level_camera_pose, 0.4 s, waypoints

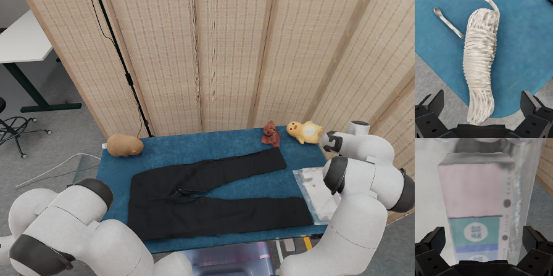R 681 1017 542, 3 94 -33, 100 0 8, 85. L -622 1026 230, 22 94 28, 76 1 -64, 85. Camera 1098, -2 78 63, 100 3 0
R670754386503594467600500508085 L345757307522594528576501436085

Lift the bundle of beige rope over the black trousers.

R663743386502594466600500507085 L344764308523594525576499435085
